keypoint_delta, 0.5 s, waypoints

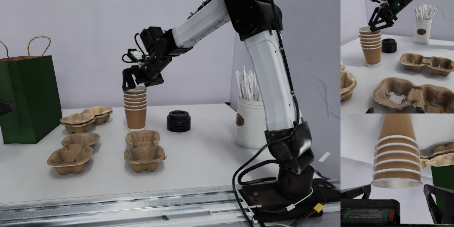R -122 169 844, -54 60 59, -73 0 -68, 91. L -420 172 591, 89 4 44, 45 -1 -90, 36. Camera 339, 0 31 95, 100 0 0

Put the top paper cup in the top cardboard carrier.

R490503512507507498501507491 L500501500502499498498499505
